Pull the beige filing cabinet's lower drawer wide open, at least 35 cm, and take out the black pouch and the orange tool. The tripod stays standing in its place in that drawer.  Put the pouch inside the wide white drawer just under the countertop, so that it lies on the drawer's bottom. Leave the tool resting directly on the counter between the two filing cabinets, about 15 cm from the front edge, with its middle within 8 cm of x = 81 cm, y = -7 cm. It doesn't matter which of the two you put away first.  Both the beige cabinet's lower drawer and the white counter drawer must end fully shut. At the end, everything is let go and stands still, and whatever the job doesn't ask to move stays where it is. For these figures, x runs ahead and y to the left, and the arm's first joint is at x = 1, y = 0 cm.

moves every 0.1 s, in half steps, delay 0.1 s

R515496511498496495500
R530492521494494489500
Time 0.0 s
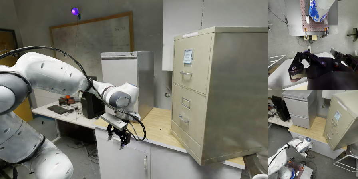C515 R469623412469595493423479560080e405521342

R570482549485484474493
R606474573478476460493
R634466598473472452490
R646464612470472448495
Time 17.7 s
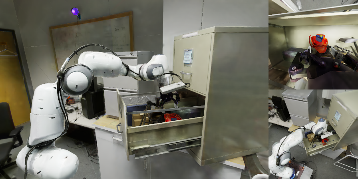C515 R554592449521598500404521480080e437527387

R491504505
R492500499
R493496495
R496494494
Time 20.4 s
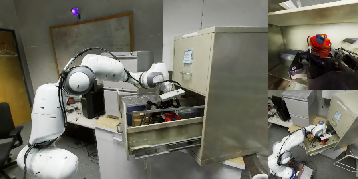C515 R555602450523597499404522481080e438528388

R500522504505496504500
R500522504505496504500
R500520504505496504500
R500522506505496504500
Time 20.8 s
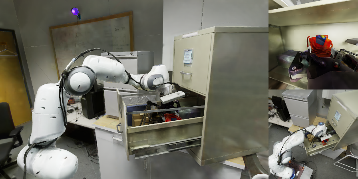C515 R556605450523597498404522482080e439528389

R500520506505496504500
R500514506505496504500
R498510506506494502500
R498506506506494502460
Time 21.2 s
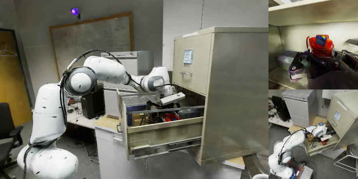C515 R557608450523597498404522482080e439529390

R496504505505494504460
R494504504505496504460
R497502503505496504460
R497502503503496503460
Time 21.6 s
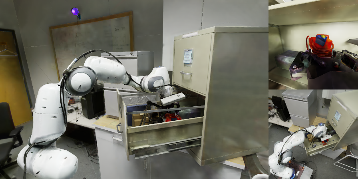C515 R557608450523597499404523481073e439529390

R497502503503498503460
R495502502
R495502502
R495502502
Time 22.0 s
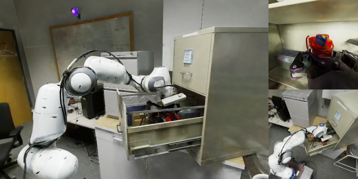C515 R557608450522598501404522480073e439528389

R495502502
R495502502
R495502502
R495502502
R495502502
R495502502
R495502502
R495502502
R495502502
R496486494
R497470488
R496442479
R495416470
R498376464501500498490
R502342464503500493490
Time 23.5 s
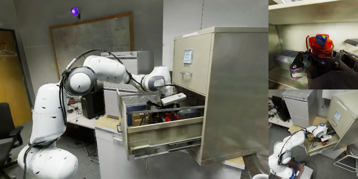C515 R555606449520598501404519481073e439528388

R501306468505500489490
R499284467505500487490
R492276473504500484490
R485274479504500484490
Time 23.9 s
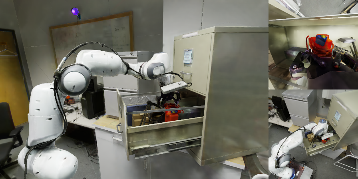C515 R554585447521598505404521481073e437525382

R477280488503502484490
R471286496503504484490
R456306523501506481490
R441324547501508481490
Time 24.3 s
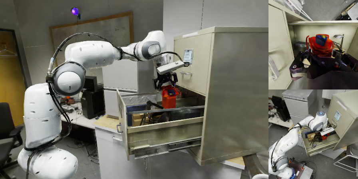C515 R548557448524597511406526479073e434523378

R423370580501508481490
R411410603501508483490
R406444614501510483490
R407464617502510486490
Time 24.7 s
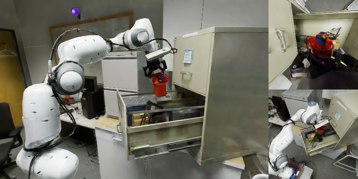C515 R534543462528595514407530478073e432523380

R410472614502510486490
R415474614504510484490
R420474616505510483490
R424472622506510481490
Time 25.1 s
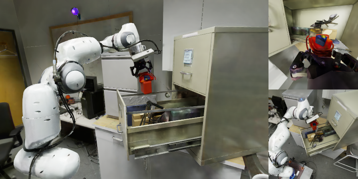C515 R515544483528595515408531477073e428523384

R428468624506510481490
R434466626508510482490
R448462613508510482490
R461460597506510481490
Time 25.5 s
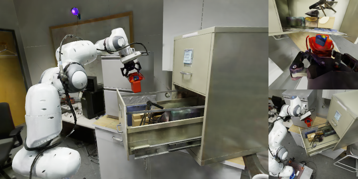C515 R498547502529594517409533476073e426526391

R482458568506512481490
R498456545505512483490
R513452521504512484490
R520450504504512486490
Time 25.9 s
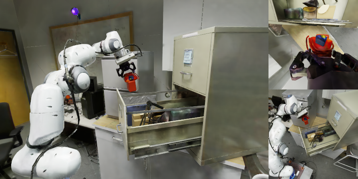C515 R491548514531593519410535476073e425529399

R524450495504512486490
R523452492504512486490
R525454493504512486490
R525454493503512488490
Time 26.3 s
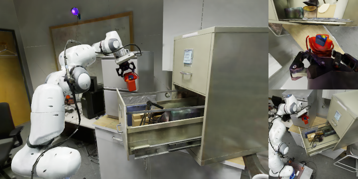C515 R491547514532593519410536476073e425530400

R519458495503510488490
R513468499503506493490
R508480501502504494490
R503492503
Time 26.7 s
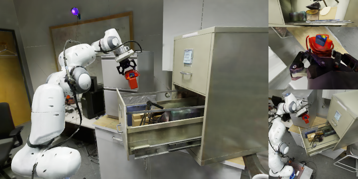C515 R493542513537591518410540481073e425530401

hold
hold
hold
hold
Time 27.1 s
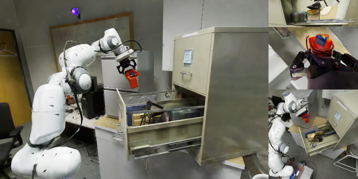C515 R493542514538591518411541482073e425531402

R500500496
R500500496
R499500497
R497500497
R497500497
R500510500e501500498
R506538507498500506490e502506510
R515580515493504512490e506518526
R527630529490508519490e513534547
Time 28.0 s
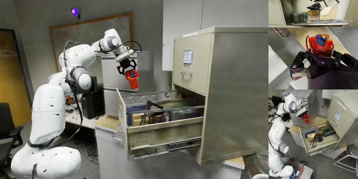C515 R494542514538591518411541482073e425531402

R537674542487510525490e517552568
R548708546486514527490e517568583
R554722547487516525490e514580591
R558722542490518519490e510590593
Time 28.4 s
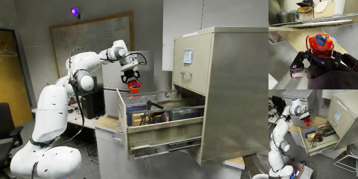C515 R498568517527596508405527487073e427538411

R561712537492518514490e505596591
R562694528493520510490e501600585
R563672525496520505490e497604579
R564648523499518497490e494602571
